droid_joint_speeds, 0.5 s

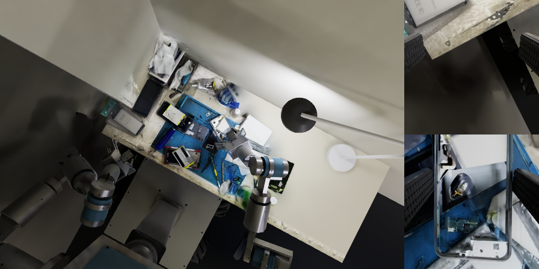R joints 149 -92 -114 -51 33 89 -35, 577 -73 37, 21 30 -93, 84 -54 1, 72. L joints 43 93 -31 -115 -40 146 -51, 317 255 148, 14 26 -95, -47 -83 -30, 86. Camera 478 -9 1098, 4 2 -100, 48 -88 0

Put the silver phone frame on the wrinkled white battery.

[0.15, -0.36, -0.11, 0.27, 0.00, -0.17, -0.14, 0.34, 0.00, 0.00, 0.00, 0.00, 0.00, 0.00, 0.00, 0.07]
